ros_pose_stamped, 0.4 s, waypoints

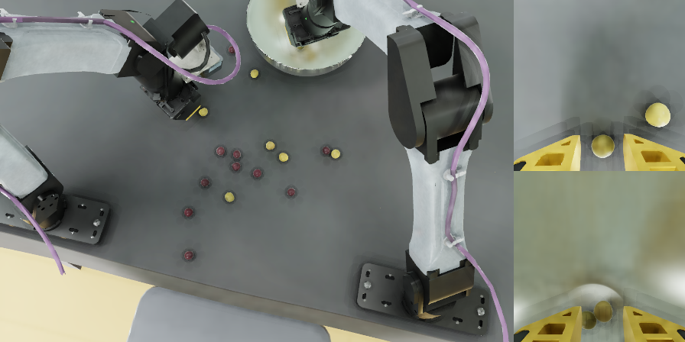R 428 -37 34, 32 21 -92, 55 -83 1, 23. L 244 148 20, 19 -12 -97, -56 -83 -1, 24. Camera -157 -78 858, 34 7 -94, 23 -97 0
right_pose: {position: {x: 0.4283, y: -0.0372, z: 0.0338}, orientation: {x: -0.939, y: -0.283, z: -0.188, w: 0.054}}
right_gripper: {position: 0.0234}
left_pose: {position: {x: 0.2442, y: 0.1484, z: 0.0200}, orientation: {x: 0.951, y: -0.288, z: 0.109, w: 0.030}}
left_gripper: {position: 0.0239}

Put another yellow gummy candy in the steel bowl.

right_pose: {position: {x: 0.4186, y: -0.0395, z: 0.0738}, orientation: {x: -0.937, y: -0.283, z: -0.199, w: 0.057}}
right_gripper: {position: 0.0235}
left_pose: {position: {x: 0.2370, y: 0.1529, z: -0.0020}, orientation: {x: 0.953, y: -0.294, z: 0.069, w: 0.018}}
left_gripper: {position: 0.0189}
